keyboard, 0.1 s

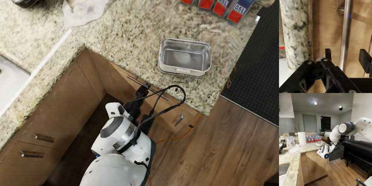R 32 879 312, 49 33 81, -16 94 -29, 45. Camera 794, 0 95 32, 100 0 0

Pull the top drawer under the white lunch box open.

> x1
